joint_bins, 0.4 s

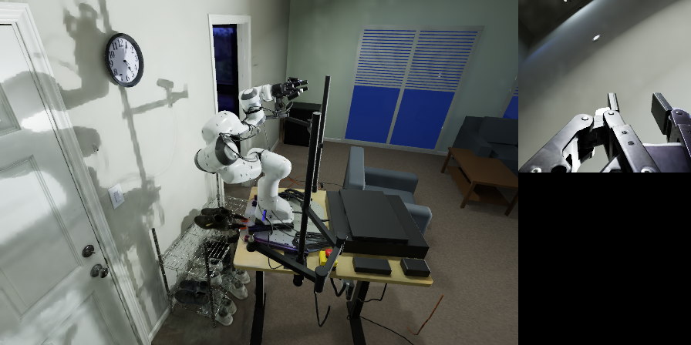R joints -125 -78 31 -155 -71 107 117, -161 -188 731, -96 14 26, 2 -84 53, 37. Camera -85 1192 1012, 9 -86 -50, -99 -11 1

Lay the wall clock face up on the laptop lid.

132 129 130 128 125 125 131 106
